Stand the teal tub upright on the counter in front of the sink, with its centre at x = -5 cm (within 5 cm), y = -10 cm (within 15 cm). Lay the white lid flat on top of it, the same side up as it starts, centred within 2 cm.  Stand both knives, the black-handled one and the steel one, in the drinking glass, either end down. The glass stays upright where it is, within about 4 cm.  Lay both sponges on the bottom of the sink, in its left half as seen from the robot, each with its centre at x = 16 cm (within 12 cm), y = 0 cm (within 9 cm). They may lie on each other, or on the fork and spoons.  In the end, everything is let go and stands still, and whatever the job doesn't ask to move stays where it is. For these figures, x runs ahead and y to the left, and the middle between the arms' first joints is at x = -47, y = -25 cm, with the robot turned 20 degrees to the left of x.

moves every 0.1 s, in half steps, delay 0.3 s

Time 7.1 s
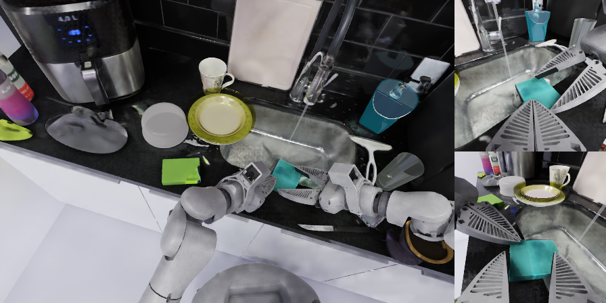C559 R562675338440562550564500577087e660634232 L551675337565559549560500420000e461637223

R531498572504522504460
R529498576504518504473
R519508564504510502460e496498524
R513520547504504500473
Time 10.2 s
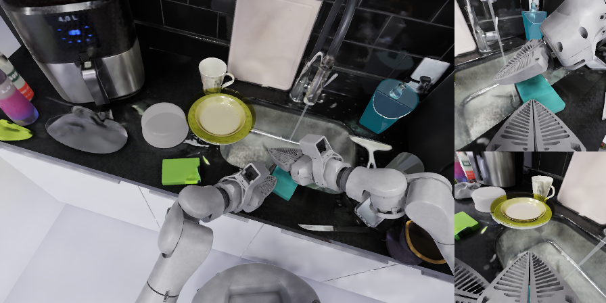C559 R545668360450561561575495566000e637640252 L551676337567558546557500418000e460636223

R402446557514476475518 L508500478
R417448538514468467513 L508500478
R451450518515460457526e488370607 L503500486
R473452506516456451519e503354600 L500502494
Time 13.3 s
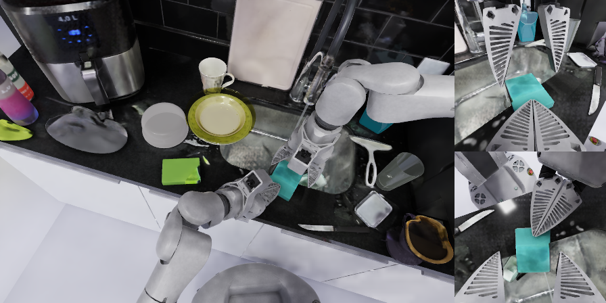C559 R562668339499600499418500557107e634562298 L553677332570557543553499415000e459636220

R494532500
R494522498
R498522494
R500514498498500500460
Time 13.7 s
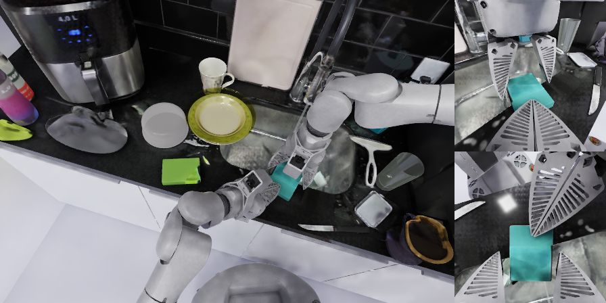C559 R561678341499600499416500553107e631566299 L553677332570557543553499415000e459636220

R502508498500500500460e492488501
R500504496500500500475e494486502
R500500500500500500489
R500500500500500500489
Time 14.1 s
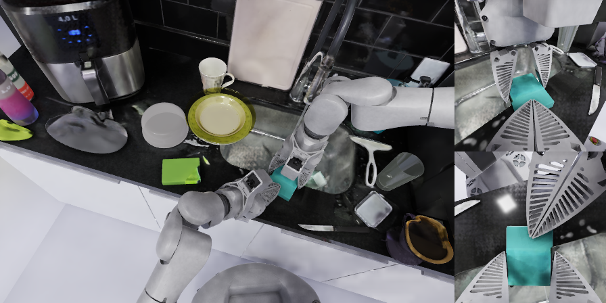C559 R561681341499600499416500554081e630567299 L553677332570557544553499415000e459636220

R500498500500500500489
hold
hold
hold
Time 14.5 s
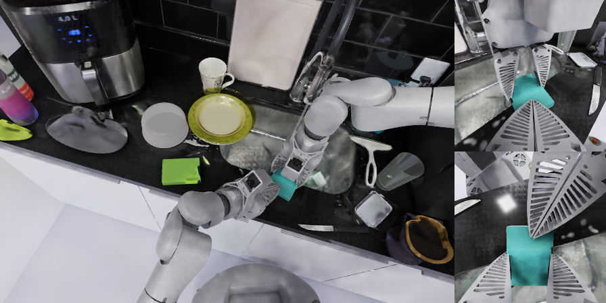C559 R561681341499600499416500554075e629565299 L553677332570557544553499415000e459636220

hold
L492478495500504504500
L487456491500508506500
L480452497497516516500
L480464501494520524500
R500482522502496500490 L471468512496522534500
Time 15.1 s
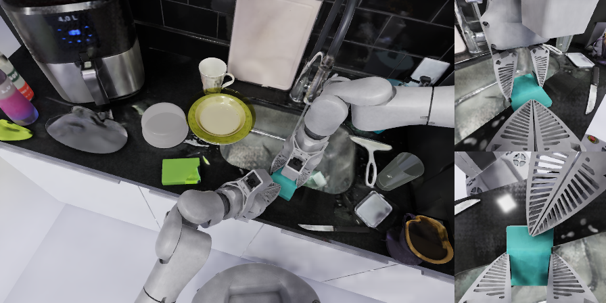C559 R561681341499600499416500554075e629565299 L553674330570558542552499415000e458634223

R501460546502492500490e484482503 L465472516495522540500
R500460582516474499490e480478503 L452472527499518542500
R498470606530458498490 L450470532501516542500e480366613
R496518606536448499490 L447470534505516542514e487358599
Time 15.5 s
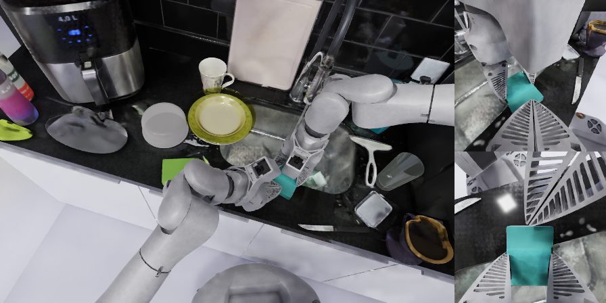C559 R561679344499600499415500552075e629565299 L551669327564572527537501407000e452622240

R495560600534442498490 L434462547513516545507
R492598578526440496490 L429460545519520545518
R489618563520438495490 L425460543525522548513
R489616543515446493490e466594498 L415458540531526548525e496376524
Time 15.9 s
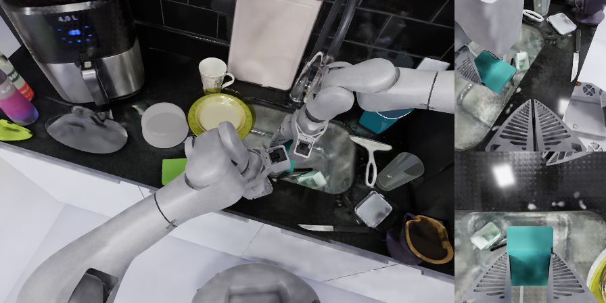C559 R561678365497598520403492522075e626564300 L543668328543589517522508403005e449598261

R490606527511454493490e460592493 L407454541537530547519e488380505
R489592513506464494490 L390448552541530545526
R496580506505472492490 L384452548541530543519
R494566504502486494490 L379462537528520528527
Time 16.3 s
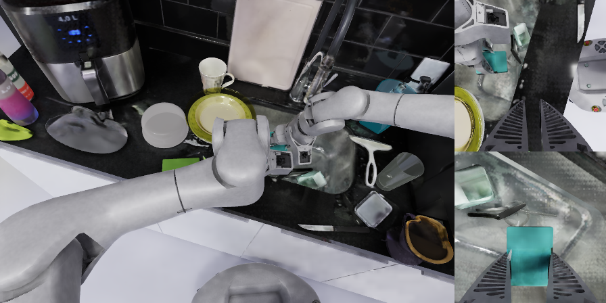C559 R559698380489594533402496480075e620578300 L527666332514596526498526404030e449577269

R496560500 L373470531517508515519
R498548498 L386488524502492498527
R500538496 L409500513487480483519
R500526498 L421506514474470470527e485476461
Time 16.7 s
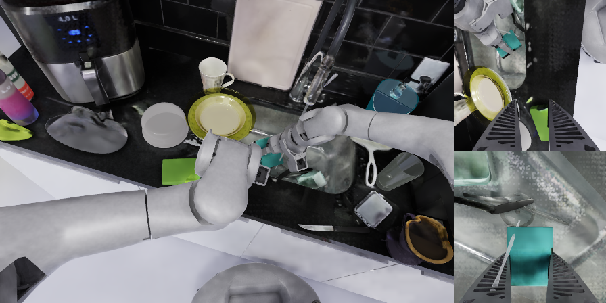C559 R558712383487593534406500465075e613590298 L504659340497589546473544414063e442564261

R500518498 L427512511465464463519e495478484
R502510498500498500526 L440500520466464465512
R502506498500498500526 L453506515464466467500
R504504500500500500518e498508496 L473514510468476472500
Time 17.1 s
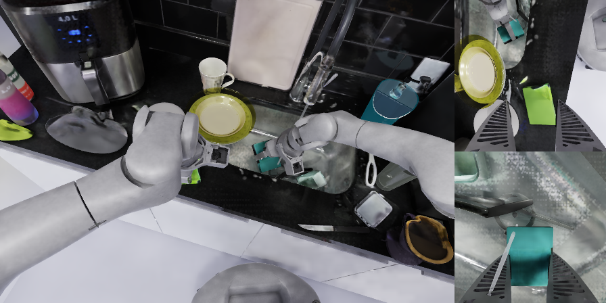C559 R557718383487593534406500465074e609597295 L488660342505594533493534406096e436561249

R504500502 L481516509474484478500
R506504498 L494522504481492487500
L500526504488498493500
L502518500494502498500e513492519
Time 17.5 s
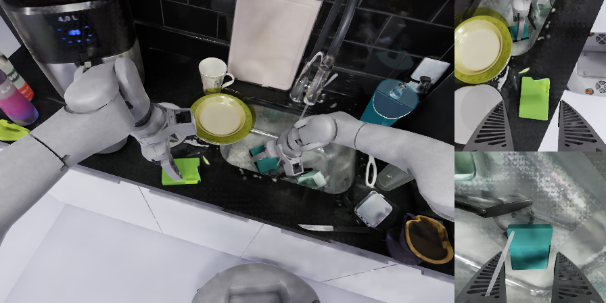C559 R557718383486593534407500464099e609598295 L480662343521597513519509402103e438560254

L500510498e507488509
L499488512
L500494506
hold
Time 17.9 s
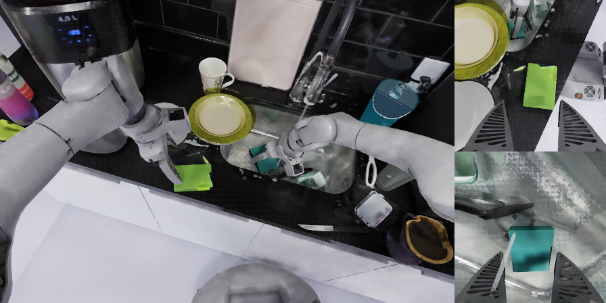C559 R558719382487593534407500464099e609598295 L480667343526596505521499402103e441560259

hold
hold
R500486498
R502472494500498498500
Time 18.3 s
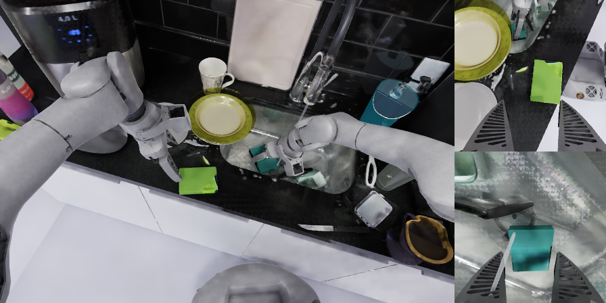C559 R558719383487593534407500464099e609598295 L480666344526596506521500402103e441559259

R506446494498482496500
R513430491497468492500
R544428479495448482483
R560428468492434475483
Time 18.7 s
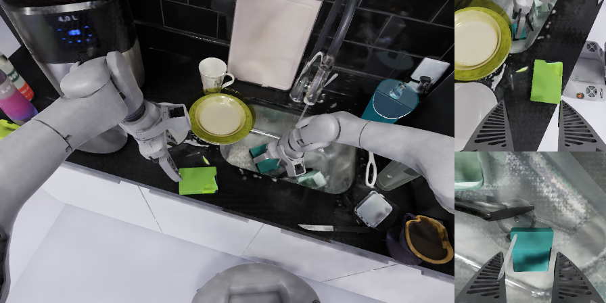C559 R558716381487594533408501461099e612593297 L479666344526596506520500402103e441559259

R573436465492430473474
R571444465492430475484
R563456466492428477476
R558466472492428477484
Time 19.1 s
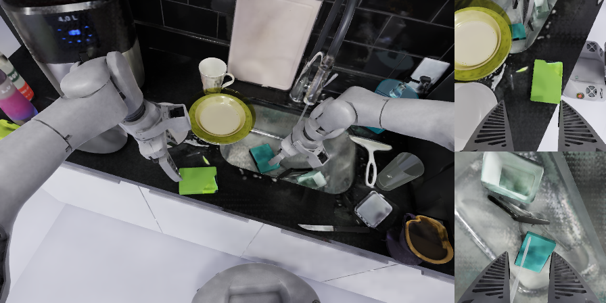C559 R568704375489597523431509428076e616577300 L479666344526596506520500402103e441559259

R550480470490428477482e508462499
R546490469490428477491e506476498
R542508473487432479500
R538518477488432477500
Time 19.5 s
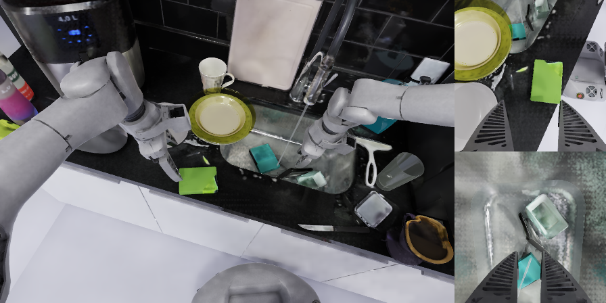C559 R582697368498599513479512403043e619564300 L479666344526596506520500402103e441559259

R519530485491446483500
R507542488491460487500e492544503
R505528492494480494500e500536502
R499514488
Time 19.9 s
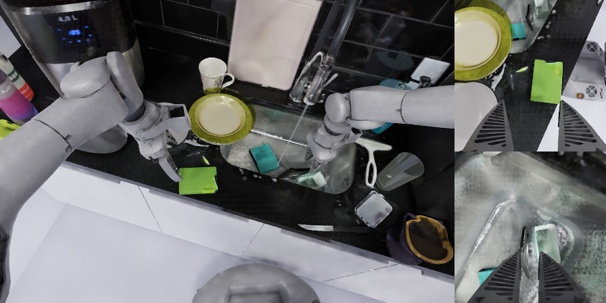C559 R591699364510599508528505404035e618562300 L479666344526596506520500402103e441559259

R500504494
hold
hold
hold
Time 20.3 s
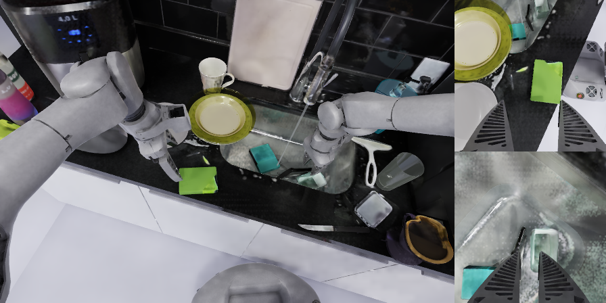C559 R592703363513599506540500408035e617567301 L479666344526596506520500402103e441559259

R500522498
R502544496
R506554494
R508556495
R508548497e504554496
R506540496e504548494
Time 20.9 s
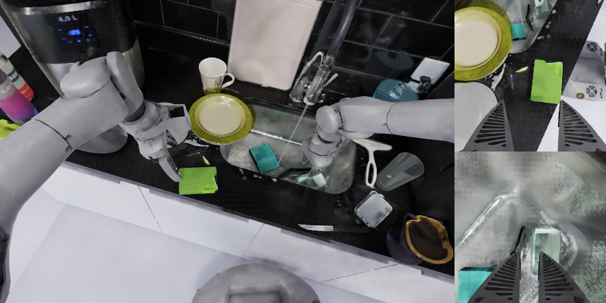C559 R592708362513599506540501408035e617571301 L479666344526596506520500402103e441559259

R510530495
R508522497
R502512498498500500464
R500504496498500500464
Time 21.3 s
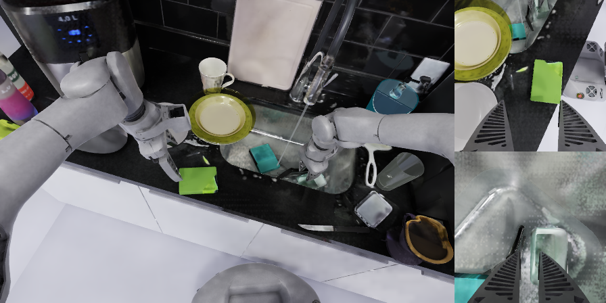C559 R592717363513599506541501409035e617580300 L479666344526596506520500402103e441559259

R498488498500500500485
R498476498
R500482500
R500490504
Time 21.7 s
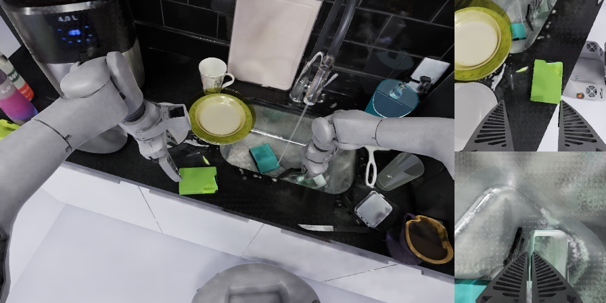C559 R593718362513599506540500408004e617582300 L479666344526596506520500402103e441559259

R500496502
hold
hold
R498468504
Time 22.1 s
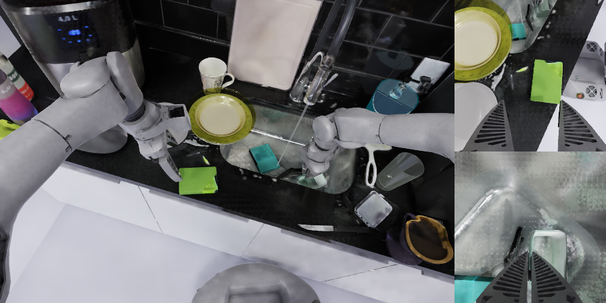C559 R593716362513599506541500409003e618578300 L479666344526596506520500402103e441559259

R498438506500504500498
R493394508502520504498
R491366507503536508498
R492350503503544508498
R488348497505546508498
R476358472500542502498
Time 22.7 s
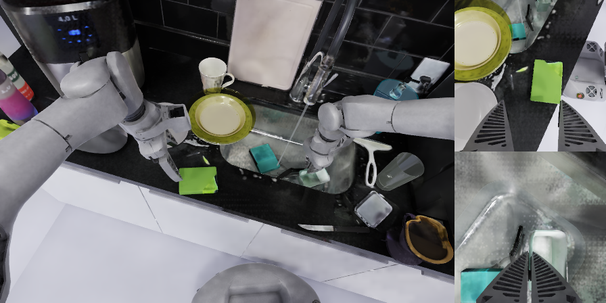C559 R591702362511599505532501405003e620568300 L479666344526596506520500402103e441559259

R469370452496538498498
R452404420490528495498
R445432396486520493498
R447468394484516493498
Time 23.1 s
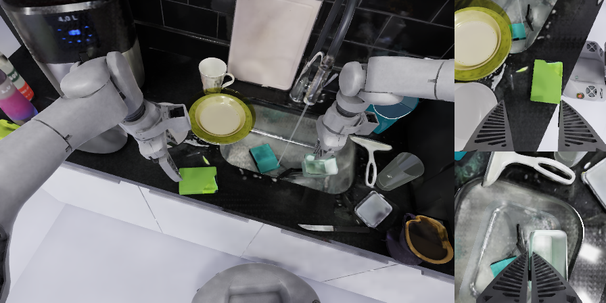C559 R586674357508600501500501400003e621549298 L479666344526596506520500402103e441559259

R457490405486516493498
R474518438488518495498e479526509
R488536465490518495498e485544515
R499532484494512498498
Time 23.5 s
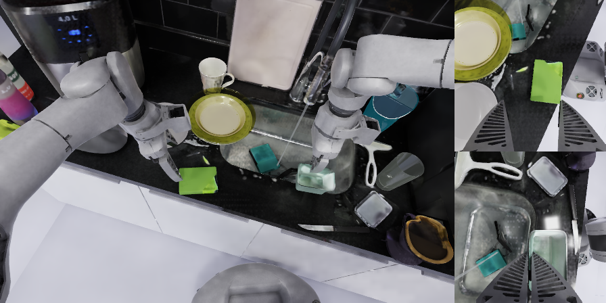C559 R575663337510599490484492402003e615541296 L479666344526596506520500402103e441559259

R499514492
R500504498
hold
hold
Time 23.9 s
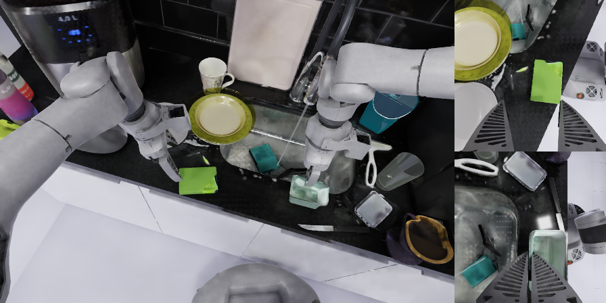C559 R573667331511598484475488404003e611546297 L479666344526596506520500402103e441559259

R500516498
R500528498
R498532496
R498532498
R498526498
R498520498
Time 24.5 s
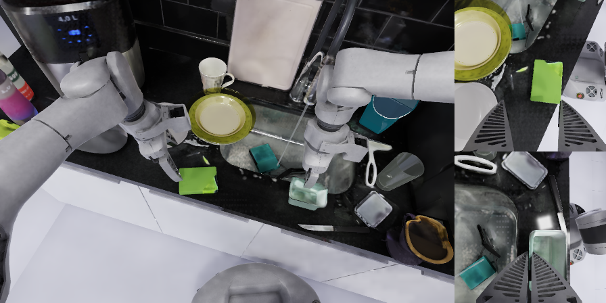C559 R573670331511598484475488404003e611548298 L479666344526596506520500402103e441559259

R500510500500500500524
R500504500500500500524
R500502500500500500517
hold
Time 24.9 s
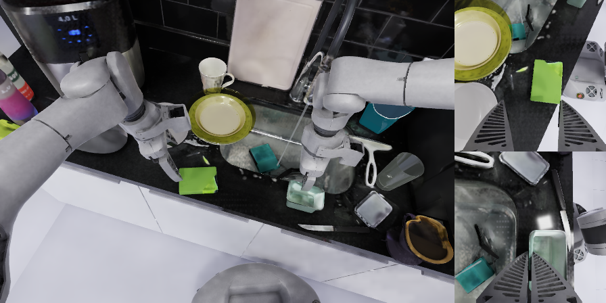C559 R572675330511598484475487404006e611551299 L479666344526596506520500402103e441559259

hold
hold
R500474504500498502500
R499446508
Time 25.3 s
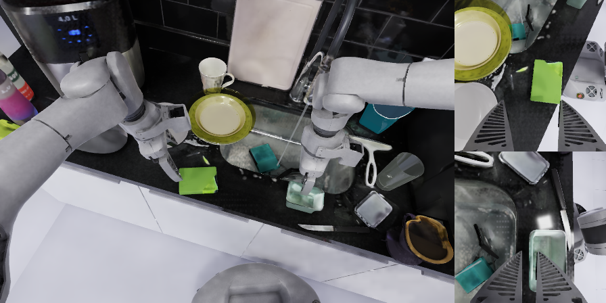C559 R572675330511598484474487404025e611550298 L479666344526596506520500402103e441559259

R510444531506496504500
R519460547512492507500
R537502575513490509500
R549536600513488511500
R551570600511486515500
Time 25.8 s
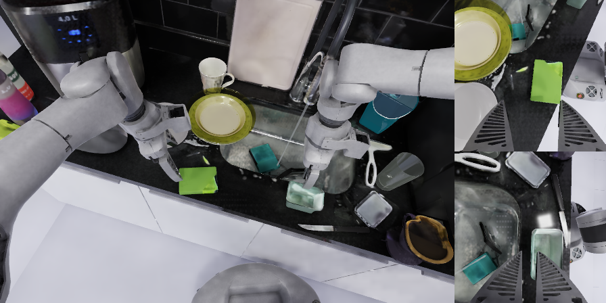C559 R572667333509599486477488403025e614547298 L479666344526596506520500402103e441559259

R546590590509486517500
R543610575509486517506
R539620565511486517506
R536622555513482515506
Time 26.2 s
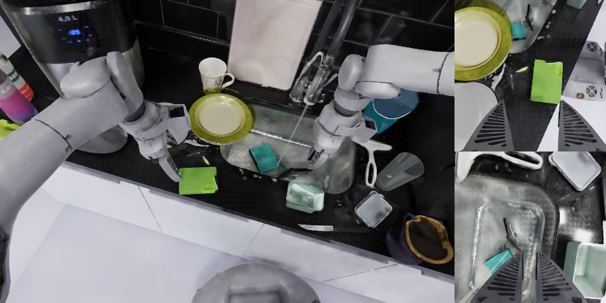C559 R581675353501600497488497401025e623552298 L479666344526596506520500402103e441559259

R534622551515480515500
R520602530511484513500
R513584511505490508500
R506546500502496504500
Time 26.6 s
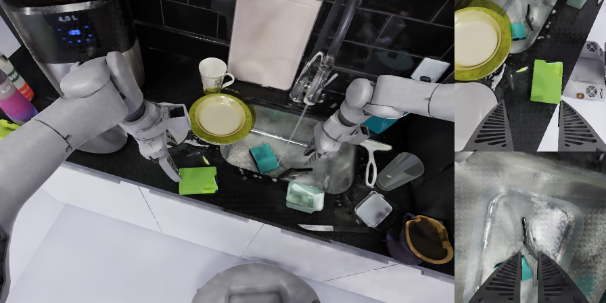C559 R588697368489599506500506400032e631568299 L479666344526596506520500402103e441559259

R506520496
R504504498
hold
hold
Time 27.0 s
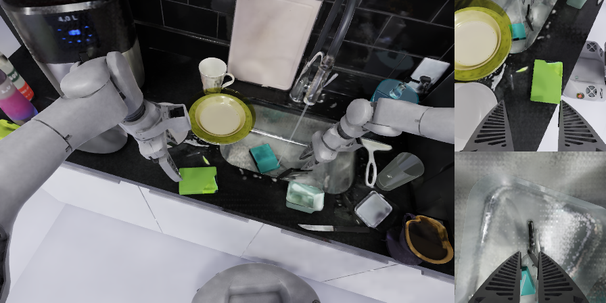C559 R589711371483598509506510401033e633580298 L479666344526596506520500402103e441559259

hold
R530508504501498492500 L508496495504496494500
R556514508501498486500 L517492489509492491500
R560526506502500472500 L515492485509488491500
R554536504503502460500 L513494483507488490500
R524540502500500466500 L524488474501496492500
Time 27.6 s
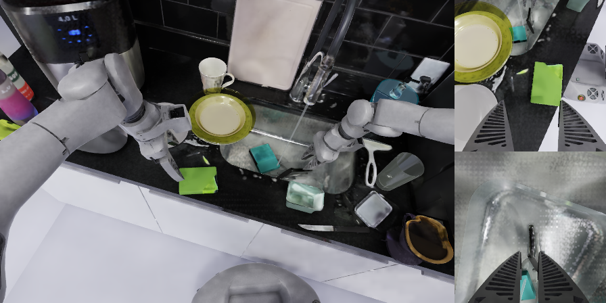C559 R593712372486599510507511401033e632581298 L481665344528596509522502402103e440559257

R504540498500498474500 L537482467492502493500
R500538496501498486500 L536486473494510496500
R498536494 L529496484500514498500
R506526496 L523526492500512498500
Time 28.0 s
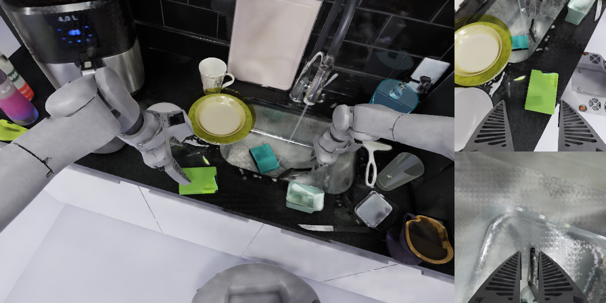C559 R602718374508599511508511401033e623587298 L486663340534593512527503404103e436560251

R502520494 L518556495496508498500e512508527
R502510496498500500494 L516568499e514512529
R502504496498500500494 L517552509
R502502498498500498470 L516548503
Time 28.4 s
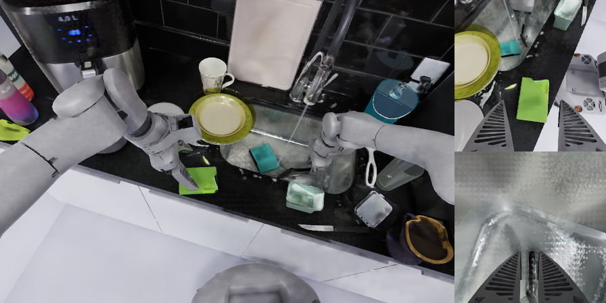C559 R602724374512599512509511401033e618595296 L491666336537593508520501402103e437560252

R500502498500500498473 L512544497
R500504498500500500489 L508532497
R500502496500500500489 L506524496
R500502496498500500489 L506514498500502500460
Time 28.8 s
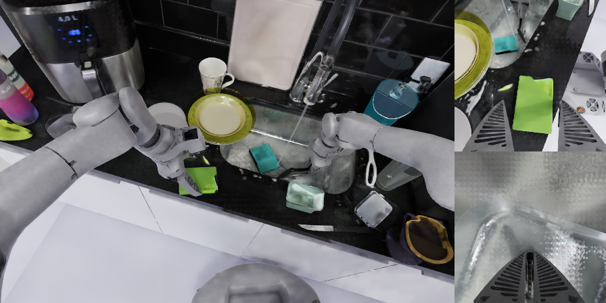C559 R602724374512599511509510401012e617597296 L493676338537593508519501402103e439563256

R500502496 L504506498500502500460
R500502496 L502502498500500500472
R500502496 L500502498500500500488
R500502496 L500502498500500500488
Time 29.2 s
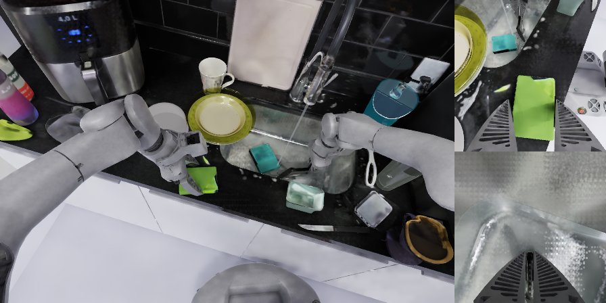C559 R602724374512599512509510401012e617597296 L495680337537593507518500402077e440564258

L500502496498500500488
hold
hold
hold
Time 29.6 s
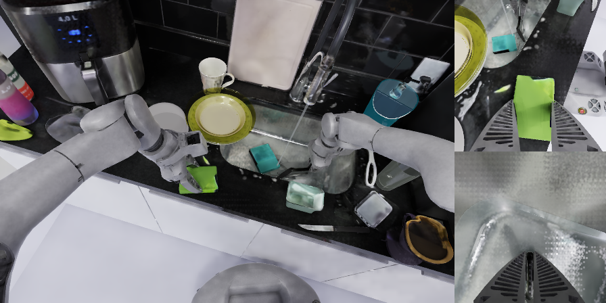C559 R602724374512599511509510401012e617597296 L495680337537593507518501402069e440565258

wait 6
R502484496 L522484508500496500490
R504468496500500498490 L541468515500494500490
R518430501509504489490 L578456532502482496490
R526402504514506479490 L603454544505470492490
R536372499516504469490 L617466545503468492490
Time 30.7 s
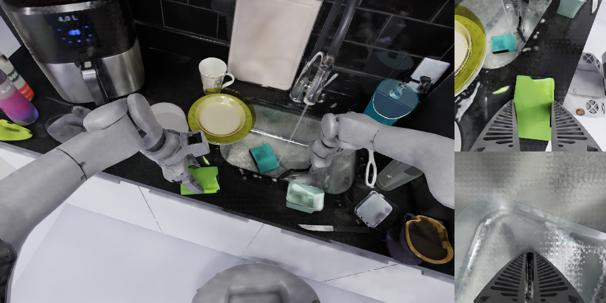C559 R602724372512599511510510401012e618593297 L497679337537593507520499402069e440564259

R542358497521502463490 L621482545501468490490
R545352493521500463490 L623496547501472492490e546544555
R545350491521498463490 L617506549500472494490e556554560
R543352491521494465490 L615528546498474498490
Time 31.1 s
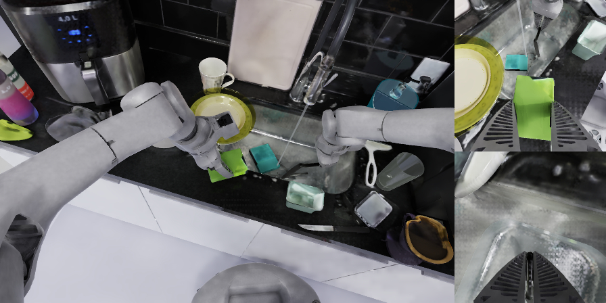C559 R608705371528594519509517402012e618574300 L518670347541590517541499409069e445564265

R541354489518490467490 L610536558498476502490
R541354487518488471490 L598558565500474506490
R541354487518486473490 L583580566501470510490
R545354487518484473490 L562604553499464508490
